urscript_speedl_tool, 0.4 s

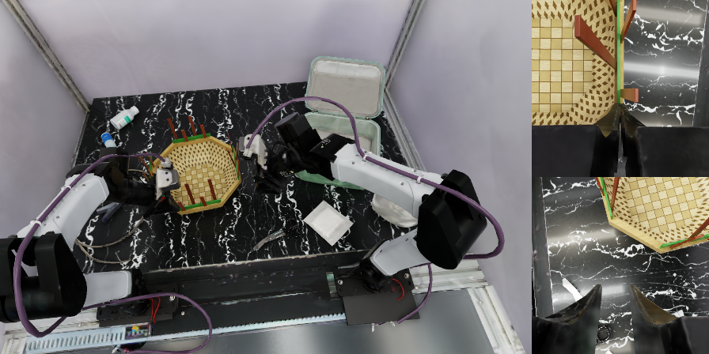R -33 683 405, -80 60 2, 3 1 100, 29. L -251 739 372, 75 64 17, 23 -2 -97, 2. Camera 848, -1 85 53, 100 1 0

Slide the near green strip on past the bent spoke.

speedl(in_tool([0.002, 0.000, -0.001, 0.00, 0.01, -0.01]), a=5) # right
rq_move(167) # right
speedl(in_tool([0.008, 0.003, -0.006, 0.00, 0.01, 0.00]), a=5) # left
rq_move(190) # left
